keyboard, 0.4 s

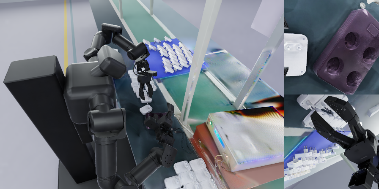R 125 840 741, 1 18 98, 62 -77 14, 108. L 34 905 894, 14 90 -42, -80 -15 -59, 54. Camera 1002, 0 70 72, 100 0 0

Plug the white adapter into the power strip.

L> a4 f4 w2 i3 e1 l1
